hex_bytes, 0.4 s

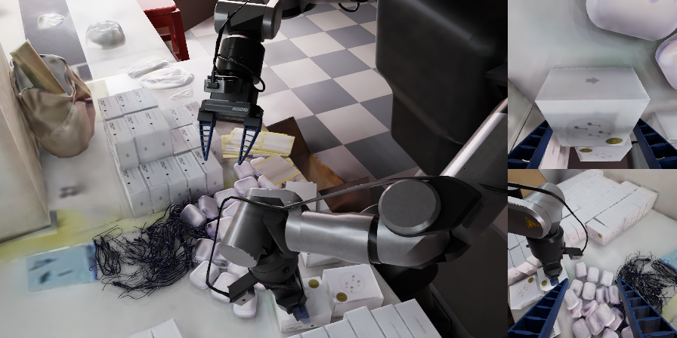R -59 583 690, -17 65 -74, -95 9 29, 65. L 99 834 532, 34 94 6, -18 0 98, 88. Camera 871, 0 67 75, 100 0 0

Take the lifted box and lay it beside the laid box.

8008008008008008005978068048117F781980B000
